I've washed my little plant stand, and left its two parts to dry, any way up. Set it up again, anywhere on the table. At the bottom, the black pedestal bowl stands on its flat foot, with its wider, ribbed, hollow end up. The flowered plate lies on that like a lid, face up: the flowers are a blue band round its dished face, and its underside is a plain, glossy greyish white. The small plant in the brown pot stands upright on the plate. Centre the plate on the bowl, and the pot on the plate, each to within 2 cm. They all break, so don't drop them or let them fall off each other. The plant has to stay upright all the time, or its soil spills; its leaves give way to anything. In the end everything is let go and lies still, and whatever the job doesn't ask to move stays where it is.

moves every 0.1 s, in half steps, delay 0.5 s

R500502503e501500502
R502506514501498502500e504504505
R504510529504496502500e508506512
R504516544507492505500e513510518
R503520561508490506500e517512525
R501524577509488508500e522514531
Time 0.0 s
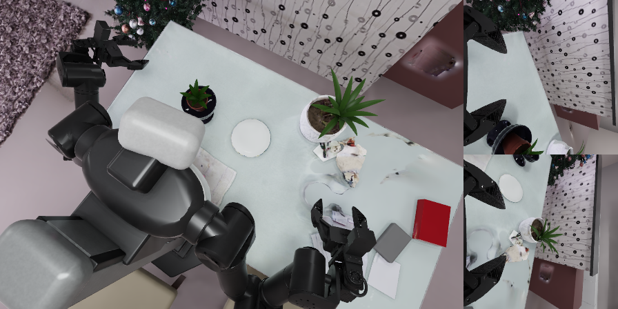C577 R578708260520557580597498477093e512722190 L413743409568559544554501416093e370734304

R497526591509486508500e523514535
R492530603511484509500e527514540
R484532618511482509500e527514546
R476534627509480511500e531514550
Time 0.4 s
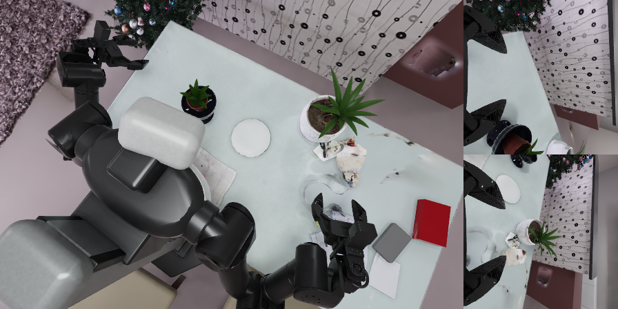C577 R579711267516555582598500480093e513724193 L413743409568559544554501416093e370734304

R463534637508478509500e532512554
R450534643506480510500e532510557
R437534646506478510500e532508560
R424536647502478509500e532504560
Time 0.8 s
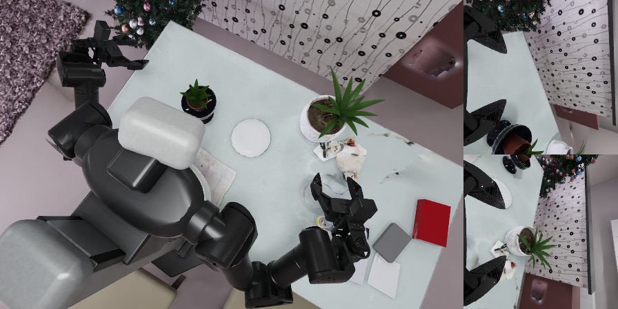C577 R579717286506550587599507489093e518726200 L413743409568559544554501416093e370734304

R413540643499478508500e531500563
R399542637498476507500e530498561
R393548626495478504500e527496561
R387552613493480501500e526492560
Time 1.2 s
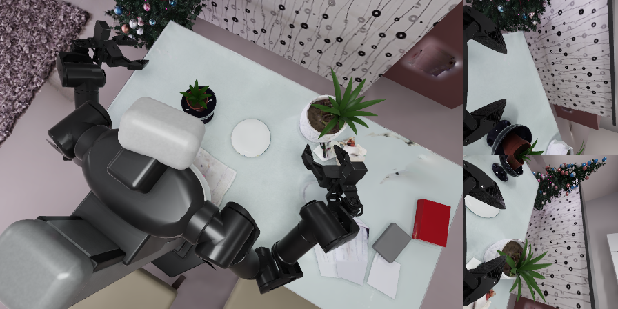C577 R571724314491545589599514503093e524729211 L413743409568559544554501416093e370734304

R383558600490480498500e528490558
R386566585487482498500e526486557
R389574568485484495500e525484555
R396580552482486492500e522482552
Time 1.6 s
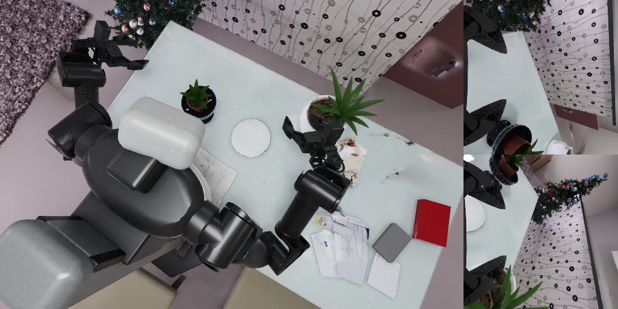C577 R554733342476544587597519517093e530729223 L413743409568559544554501416093e370734304

R407584537482486489500e521482548
R422588521482488486500e520480544
R437592507481492485500e517480538
R451592498481494485500e516480536
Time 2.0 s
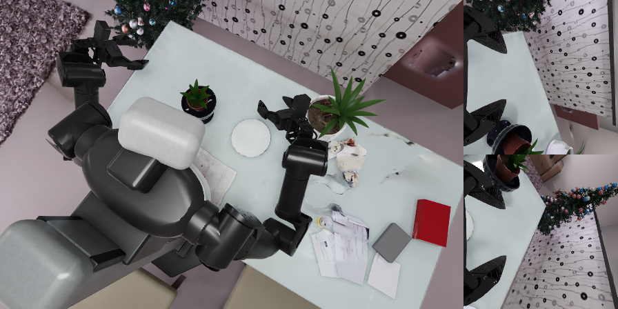C577 R532745362467551580594520527093e535727235 L413743409568559544554501416093e370734304

R467588489481494482500e515480532
R483582483483496480500e514480528
R491572481487496482500e513482523
R498566480488498484500e512484519
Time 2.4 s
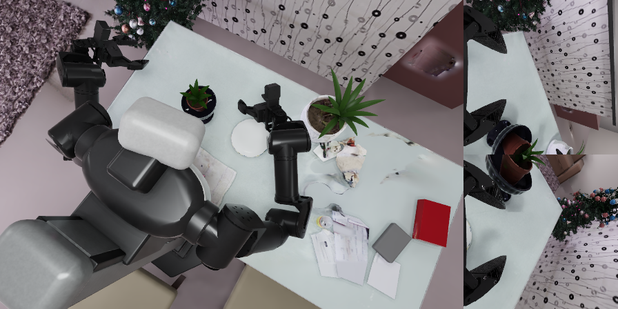C577 R516760369466561571594516531093e539724243 L413743409568559544554501416093e370734304

R506556479490500485500e509486516
R508542482491498487500e506490513
R509530486492500491500e504492510
R505518493496500495500e504494507
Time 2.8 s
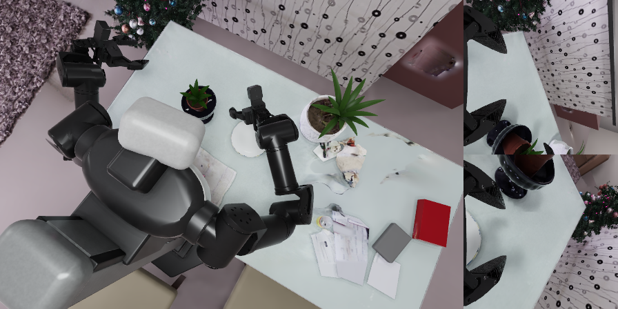C577 R508780367473575561594508533093e542720250 L413743409568559544554501416093e370734304

R499508498e503498503
hold
hold
hold
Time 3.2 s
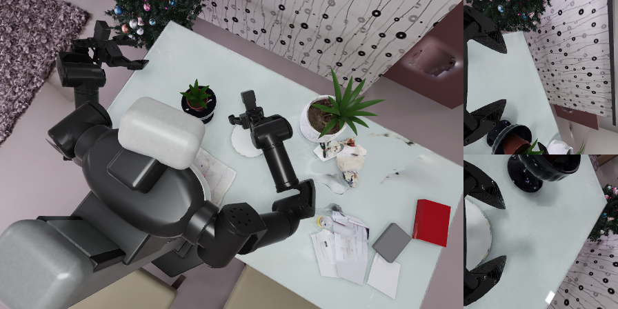C577 R509790363480581555595501533093e544717253 L413743409568559544554501416093e370734304

hold
R503510497
R506522495
R508532491
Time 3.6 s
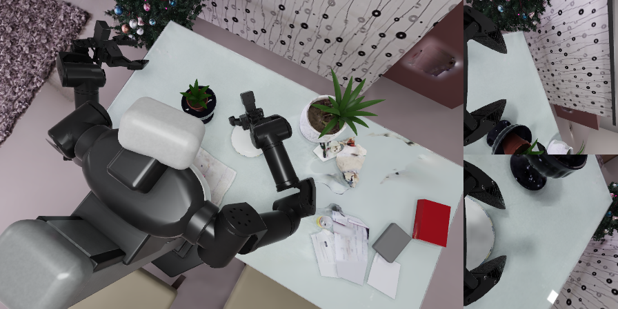C577 R509792363481582554594500533093e544717253 L413743409568559544554501416093e370734304

R505528490
R502528490
R502530493
R501528492
R499520490
R499516490
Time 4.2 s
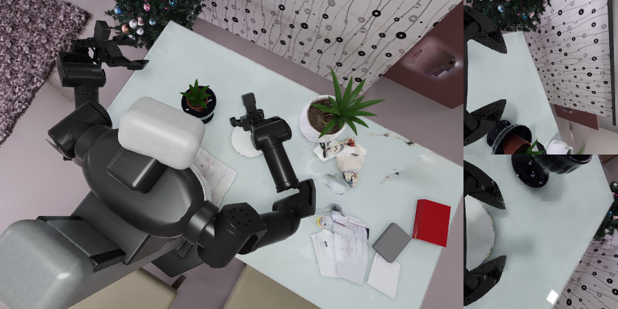C577 R510795363481581555594500533093e544717253 L413743409568559544554501416093e370734304

R501514483
R507512478
R508504479
R507502481
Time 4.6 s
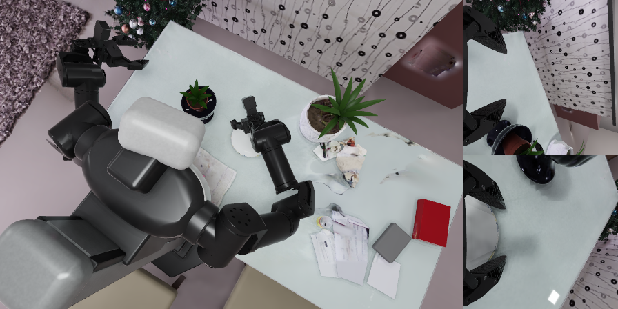C577 R511800362481582555594500533093e543718252 L413743409568559544554501416093e370734304

R505502482
R504500483
R504502483
R505502485
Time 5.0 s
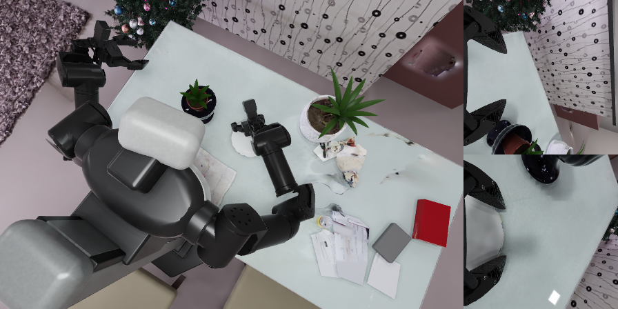C577 R512802359481582554594500533093e543718250 L413743409568559544554501416092e370734304

R505502485
R505502485
R505502488
R504504489
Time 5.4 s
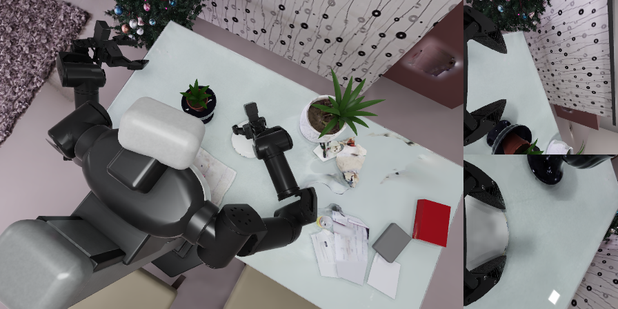C577 R513802356481582555594500533093e545718247 L413743409568559544554501416092e370734304

R502504490
R504504489500502500500
R504504489
R504504489
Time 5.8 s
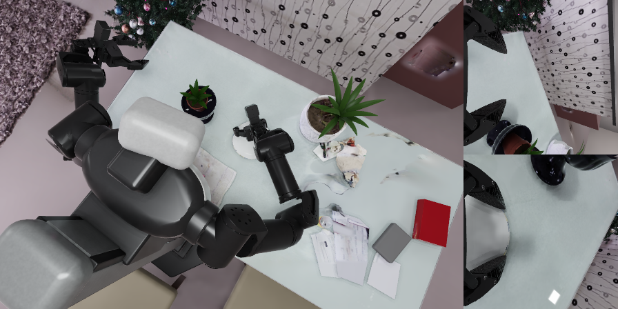C577 R514802354481582555594500533093e546717245 L413743409568559544554501416092e370734304

R504504489
R504504489
R504504489
R504504489
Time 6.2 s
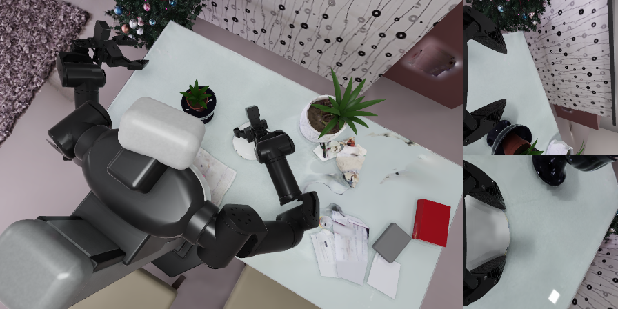C577 R515802353481581555594500533093e546717243 L413743409568559544554501416092e370734304

R504504489
R503504492
R503504492
R504504489
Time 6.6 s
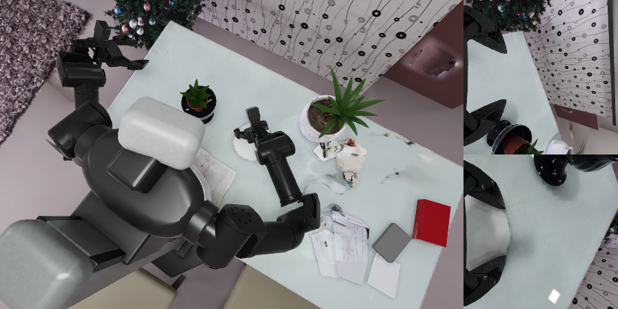C577 R515802352481581555595499533093e547717242 L413743409568559544554501416092e370734304

R504504489
R504506489
R503506492
R502506493
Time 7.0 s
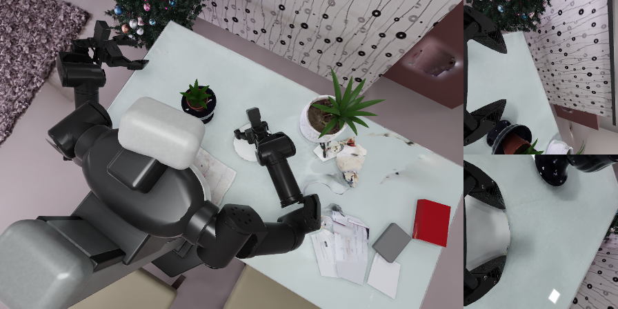C577 R516802351481581555595499533093e547717241 L413743409568559544554501416092e370734304

R502506493
R502506493
R502506493
R502504493
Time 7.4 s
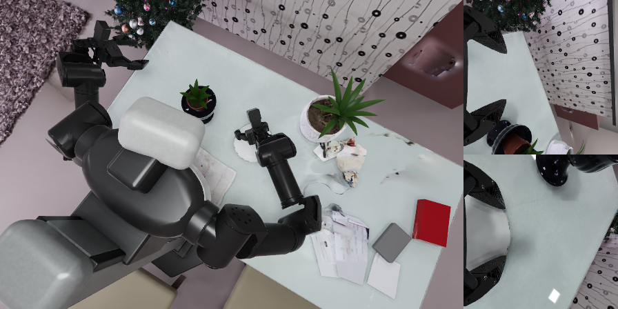C577 R516801350481581556595499533093e547716240 L413743409568559544554501416092e370734304

R502504493
R500504494
R500504497
R500504497
R500504497
R500504497
R500504497
R500504497
R500504497
R500504497
R500504497
R504504486497502500500
R507504475
R509504468
R510504469
R512504471
R512504471
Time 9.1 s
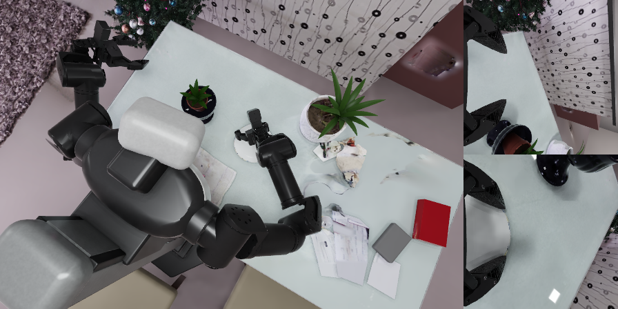C577 R516802350482581555595500532093e547716239 L413743409568559544554501416092e370734304

R512502471500502500500
R510502469
R510504469
R512504471
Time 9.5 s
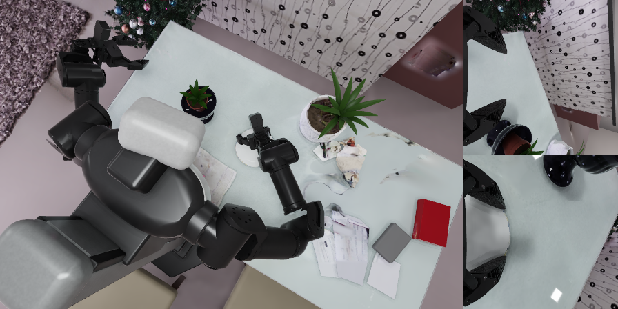C577 R518802344482582555595500532093e549715235 L413743409568559544554501416092e370734304

R512502471
R509504474
R507504475500502500500
R507502472
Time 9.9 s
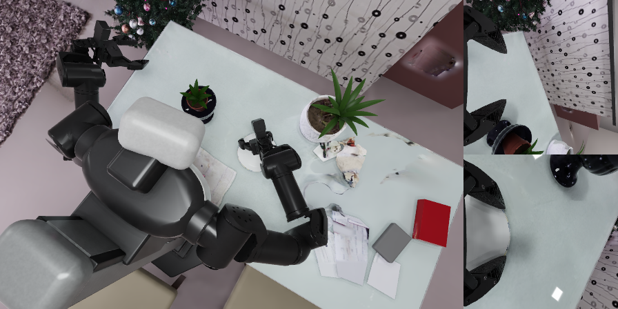C577 R520802339482581555595500531093e550713230 L413743409568559544554501416092e370734304

R509502468
R510502469
R509504471497502500500
R506504476
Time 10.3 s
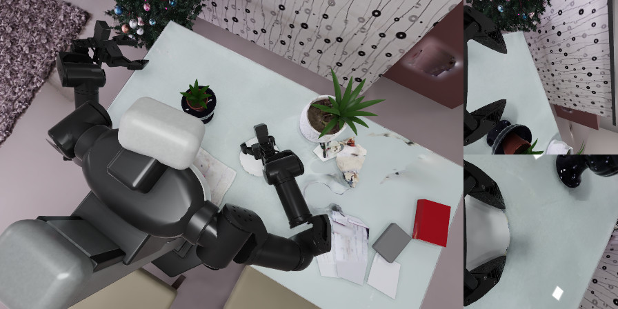C577 R523802334483581556595499530093e552711225 L413743409568559544554501416092e370734304

R507502475
R509502471
R509504468
R508504469
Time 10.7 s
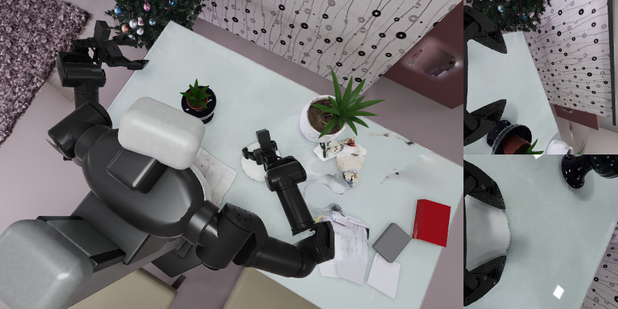C577 R525802328483581556596499529093e553708220 L413743409568559544554501416092e370734304

R508504469500502500500
R506504473
R506504473
R508504469
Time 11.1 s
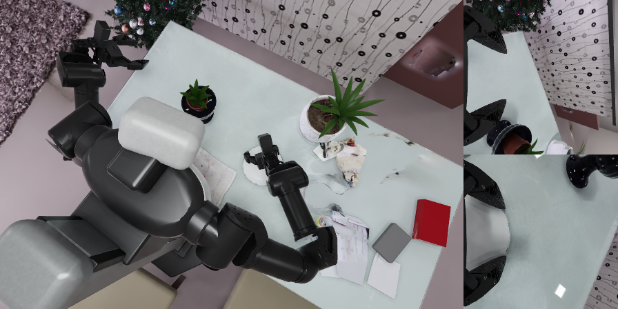C577 R527802324484582555596499529093e554706217 L413743409568559544554501416092e370734304

R509502468
R506504468
R505504469
R504504475
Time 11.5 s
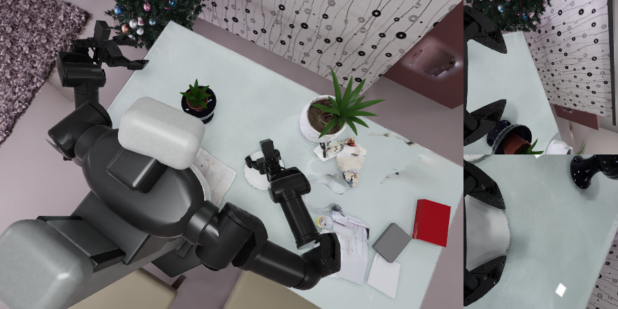C577 R529802319484581556596499528093e555703213 L413743409568559544554501416092e370734304

R503504473498502501500
R503504470
R503504468
R505504466
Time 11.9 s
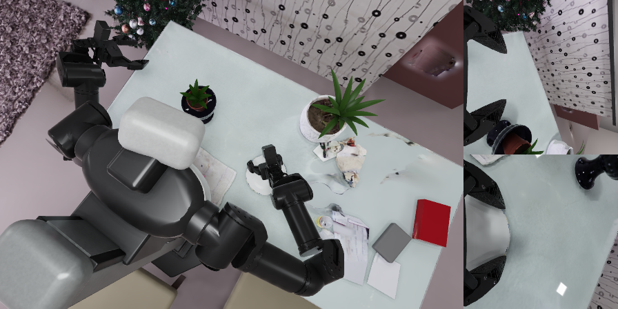C577 R531802313485581556596499527093e555699209 L413743409568559544554501416092e370734304

R504504465
R500504473
R500504473
R502504469500502500500
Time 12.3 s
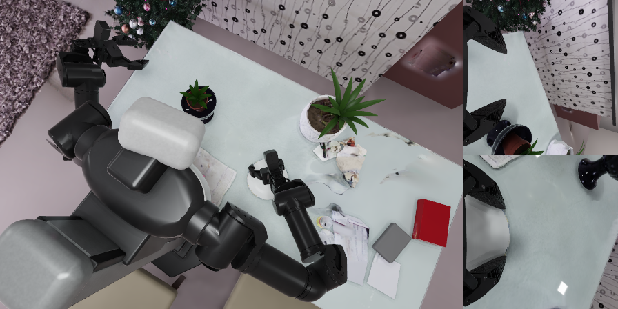C577 R532802308485581556596499526093e556696206 L413743409568559544554501416092e370734304

R502504466
R501504467
R502504466
R500504473
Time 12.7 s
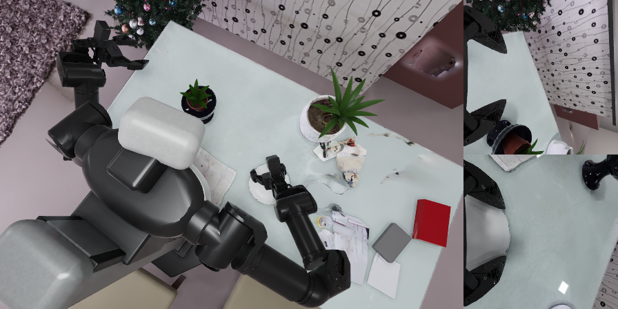C577 R534802304485581556597500526093e556693203 L413743409568559544554501416092e370734304

R500504473
R502504469
R505504466498502501500
R505504466
